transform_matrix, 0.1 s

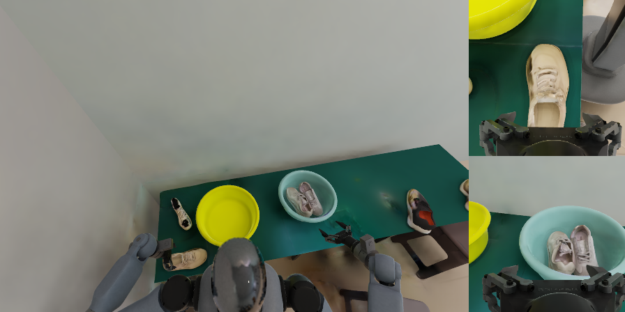R 300 -456 286, 75 31 -59, 38 -93 -1, 103. L 180 351 126, 2 -20 -98, -98 -22 2, 103. Camera -41 -4 1304, 62 2 -78, 1 -100 -3
right matrix: 0.547 0.378 0.747 0.300 0.215 -0.926 0.312 -0.456 0.809 -0.010 -0.588 0.286; gripper: 0.103
left matrix: 0.219 -0.975 0.020 0.180 -0.955 -0.219 -0.200 0.351 0.200 0.024 -0.980 0.126; gripper: 0.103

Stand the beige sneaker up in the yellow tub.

left matrix: 0.206 -0.979 0.002 0.179 -0.961 -0.203 -0.191 0.350 0.187 0.038 -0.982 0.119
